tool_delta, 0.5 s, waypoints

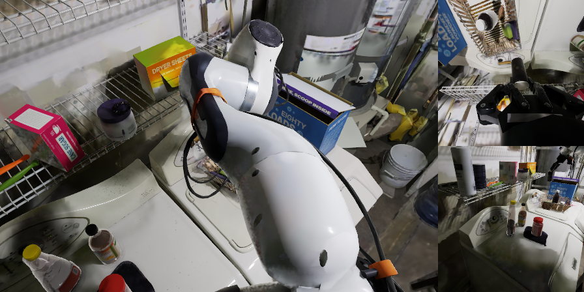R -20 540 612, -30 88 38, -75 3 -66, 42. Camera 908, 0 75 66, 100 0 0

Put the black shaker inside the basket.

R543451498490502488460
